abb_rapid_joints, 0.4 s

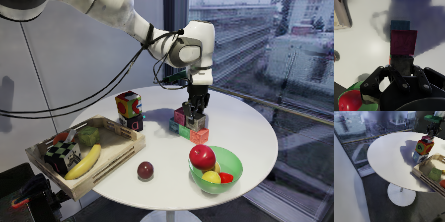R joints 6 44 -17 -83 14 125 74, 719 -95 90, 1 0 -100, 100 4 1, 46. Camera 190 -490 483, 60 64 -48, 72 -69 0
MoveAbsJ [5.7,43.6,-16.9,-83.2,13.8,125.1,74.2], vmax, fine, tool0;
g_MoveTo 46.0;

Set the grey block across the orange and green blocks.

MoveAbsJ [5.6,43.8,-16.7,-82.7,13.4,124.1,74.4], vmax, fine, tool0;
g_MoveTo 84.5;
